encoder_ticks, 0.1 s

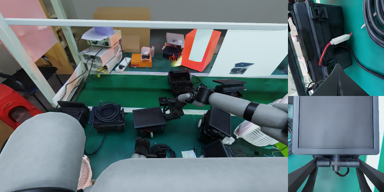R joints -31 41 -52 -92 -5 13 -57, 482 -73 129, -4 50 -86, 99 13 3, 59. L joints 10 45 -62 -114 -69 46 1, 364 43 78, 83 -21 -52, -50 13 -86, 0. Torso joints 720. Base. Camera 64 59 713, 70 -1 -72, -1 -100 1
1695,2509,1462,1000,1990,2197,1402,59,2166,2559,1337,747,1267,2575,2058,0,720,0,0,2048

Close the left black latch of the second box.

1699,2510,1458,1001,1990,2201,1403,18,2167,2584,1364,741,1294,2547,2072,0,720,0,0,2048
